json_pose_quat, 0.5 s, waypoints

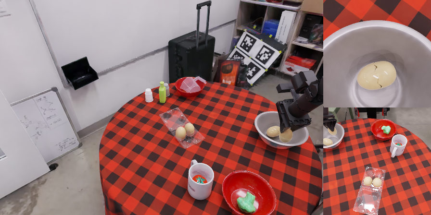R 326 -236 91, 35 -26 -90, -59 -80 0, 38. Camera 196 496 699, 60 -50 -63, -67 -74 -5
{"arm": {"position": [0.326, -0.236, 0.091], "rotation": [0.070, 0.925, -0.305, 0.215], "gripper": 0.038}}

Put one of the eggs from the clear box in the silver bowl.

{"arm": {"position": [0.324, -0.238, 0.058], "rotation": [0.068, 0.928, -0.302, 0.206], "gripper": 0.032}}
